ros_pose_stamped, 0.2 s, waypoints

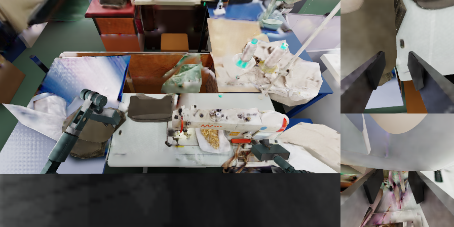R 394 -536 22, 75 2 -67, 2 -100 0, 39. L 461 333 124, 0 1 -100, -21 -98 -1, 35. Base. Camera 112 -2 886, 48 -1 -88, 0 -100 0
right_pose: {position: {x: 0.3943, y: -0.5356, z: 0.0215}, orientation: {x: -0.913, y: -0.011, z: -0.408, w: 0.004}}
right_gripper: {position: 0.0394}
left_pose: {position: {x: 0.4612, y: 0.3329, z: 0.1244}, orientation: {x: -0.994, y: 0.108, z: 0.001, w: 0.006}}
left_gripper: {position: 0.0350}
base: {forward: 0.0000, left: 0.0000, turn_left: 0.000}

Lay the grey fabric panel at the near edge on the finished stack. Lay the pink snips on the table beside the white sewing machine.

right_pose: {position: {x: 0.3934, y: -0.5377, z: 0.0189}, orientation: {x: -0.913, y: -0.013, z: -0.407, w: 0.006}}
right_gripper: {position: 0.0000}
left_pose: {position: {x: 0.4618, y: 0.3323, z: 0.1254}, orientation: {x: -0.994, y: 0.107, z: -0.001, w: 0.006}}
left_gripper: {position: 0.0353}
base: {forward: 0.0000, left: 0.0000, turn_left: -0.001}
